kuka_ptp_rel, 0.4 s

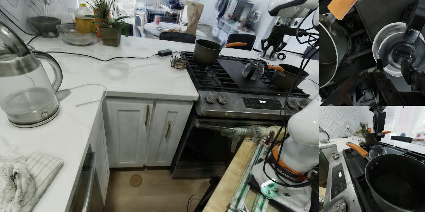R joints -38 17 -25 -88 3 104 4, 319 -567 185, -7 -5 -100, 91 40 -9, 30. Camera 196 629 465, 46 -62 -63, -72 -68 14

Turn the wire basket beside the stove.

PTP_REL {A1 2.48, A2 -2.98, A3 2.30, A4 -3.36, A5 -1.12, A6 1.62, A7 -2.51}
GRIP(30.5)
